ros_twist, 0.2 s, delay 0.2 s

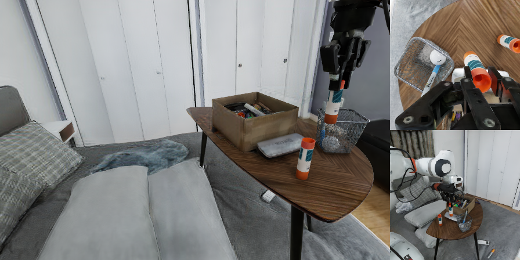R 378 15 213, -3 -2 -100, -16 99 -2, 27. Camera 34 463 335, 87 -25 -42, -31 -95 -6

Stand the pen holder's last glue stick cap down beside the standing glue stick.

twist: {linear: {x: -0.014, y: 0.018, z: -0.129}, angular: {x: -0.01, y: 0.01, z: 0.16}}
gripper: {position: 0.000}
